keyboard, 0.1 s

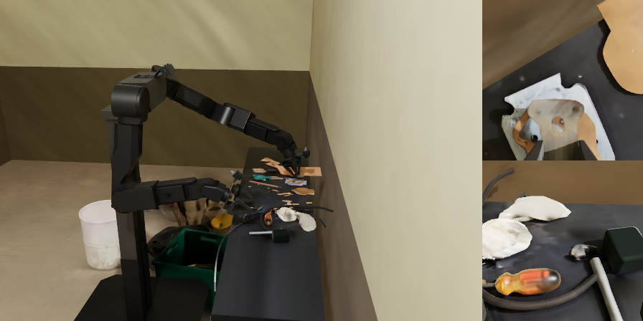R 33 713 1472, 92 38 -10, -10 -3 -99, 99. L 256 756 1887, 35 93 -14, -58 9 -81, 21. Camera 803, 0 34 94, 100 0 0

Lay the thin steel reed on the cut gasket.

L> f3 w1 x6
